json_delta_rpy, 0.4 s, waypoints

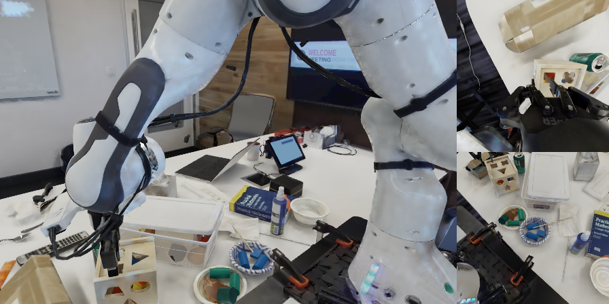R 446 389 167, 0 0 -100, 90 -43 -1, 44. Camera -105 556 632, 69 -65 -33, -68 -74 3

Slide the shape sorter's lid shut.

{"arm": {"position": {"x": 1.7, "y": 0.9, "z": -12.3}, "rotation": {"roll": -0.1, "pitch": -0.1, "yaw": -0.1}}}
